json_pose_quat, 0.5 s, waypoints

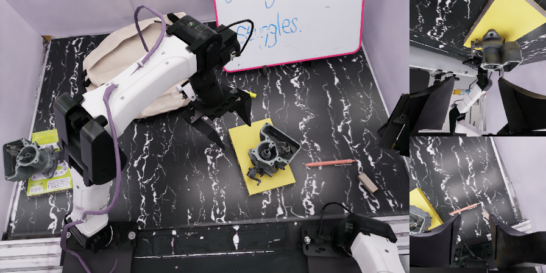R 205 -362 223, 68 -20 -71, -26 -96 2, 53. L 235 -34 160, -32 -26 -91, 70 -72 -4, 81. Camera 9 -19 717, 36 8 -93, 2 -100 -8
{"right": {"position": [0.205, -0.362, 0.223], "rotation": [0.058, 0.916, -0.119, 0.378], "gripper": 0.053}, "left": {"position": [0.235, -0.034, 0.160], "rotation": [0.062, 0.905, 0.371, -0.201], "gripper": 0.081}}

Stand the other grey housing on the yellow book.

{"right": {"position": [0.205, -0.363, 0.223]}, "left": {"position": [0.232, -0.035, 0.179], "rotation": [0.097, 0.905, 0.356, -0.209], "gripper": 0.082}}
